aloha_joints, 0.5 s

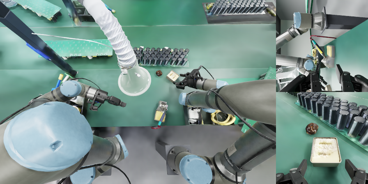R joints -99 -125 -129 16 129 -44, 547 -298 28, 53 56 -64, 73 -69 0, 87. L joints -59 -101 -127 -109 50 -105, 321 92 130, -30 -90 -31, 10 29 -95, 40. Camera 164 3 807, 34 0 -94, -1 -100 0
[-1.025, -1.771, -2.216, -1.903, 0.880, -1.826, 0.45, -1.721, -2.186, -2.254, 0.286, 2.248, -0.775, 0.99]

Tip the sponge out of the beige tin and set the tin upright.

[-1.025, -1.771, -2.216, -1.903, 0.880, -1.826, 0.46, -1.706, -2.213, -2.244, 0.312, 2.240, -0.759, 0.34]
